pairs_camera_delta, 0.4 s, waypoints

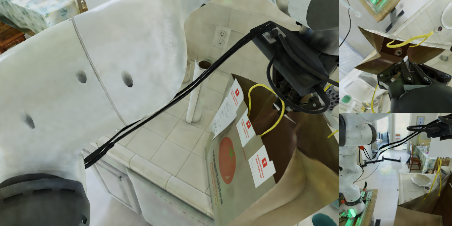R 237 -12 491, -3 61 79, -33 -75 57, 14. Camera 762, 0 -62 -78

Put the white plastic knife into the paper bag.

position x=-2 y=+5 z=+0 rotation rx=+1.0 ry=-1.6 rz=+0.2 grip=-14
